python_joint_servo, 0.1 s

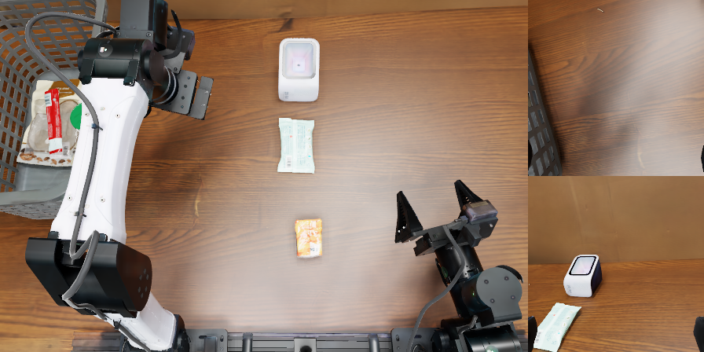R joints 8 1 0 -3 -5 8, 241 -202 203, 97 22 -3, 22 -96 -16, 101. L joints -4 104 105 -70 -2 10, 413 226 245, 36 2 -93, -23 -97 -11, 101. Camera 24 34 915, 34 5 -94, 0 -100 -5
right.servo_j([0.132, 0.010, -0.001, -0.044, -0.094, 0.131])
right.gripper.move(0.101)
left.servo_j([-0.073, 1.811, 1.834, -1.230, -0.040, 0.178])
left.gripper.move(0.101)

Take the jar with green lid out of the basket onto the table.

left.servo_j([0.061, 1.775, 2.013, -1.324, 0.007, 0.404])
left.gripper.move(0.102)
